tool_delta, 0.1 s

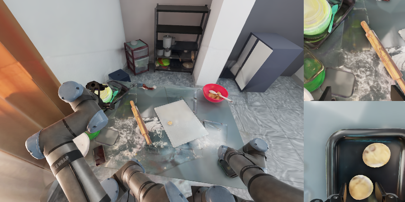R 580 966 277, 0 100 0, 31 0 -95, 48. L -279 565 458, 1 88 47, 100 1 -4, 87. Camera 992, 0 74 67, 100 0 0

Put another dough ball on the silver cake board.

R500500509500500500486
